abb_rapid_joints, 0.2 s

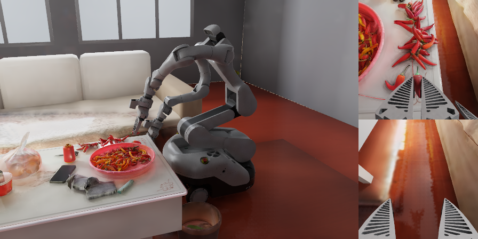R joints -67 0 -1 -102 -1 -54 0, 436 -228 -184, 51 0 -86, 2 -100 2, 119. L joints -52 23 131 -101 -156 1 48, 558 44 63, 37 -2 -93, -4 -100 0, 16. Base. Camera 940 1911 836, -33 -88 -34, -94 35 0
T_ROB_R: MoveAbsJ [-67.2,-0.5,-0.9,-101.8,-0.9,-53.7,0.2], vmax, fine, tool0;
T_ROB_R: g_MoveTo 119.1;
T_ROB_L: MoveAbsJ [-52.1,22.7,131.0,-101.1,-156.2,1.4,48.1], vmax, fine, tool0;
T_ROB_L: g_MoveTo 16.3;
Set_base [0.0,0.0,0.0];

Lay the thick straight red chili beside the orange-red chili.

T_ROB_L: MoveAbsJ [-52.0,21.6,131.2,-101.6,-156.1,0.8,48.0], vmax, fine, tool0;
T_ROB_L: g_MoveTo 13.6;
Set_base [-0.1,0.0,0.0];
